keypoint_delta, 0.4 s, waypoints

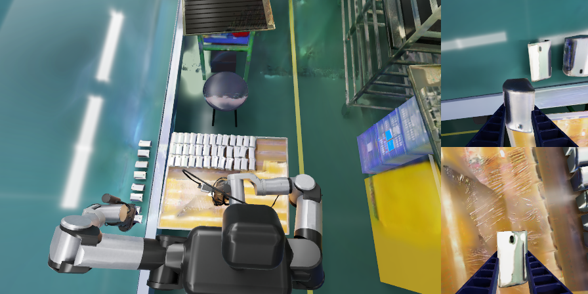R -36 1236 197, -40 91 8, 23 1 97, 34. L -424 1239 77, 1 100 0, 17 0 99, 34. Camera 1319, -1 94 34, 100 1 0

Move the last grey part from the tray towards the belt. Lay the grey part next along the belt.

R481504485503499501495499489 L478506488495500493501500506
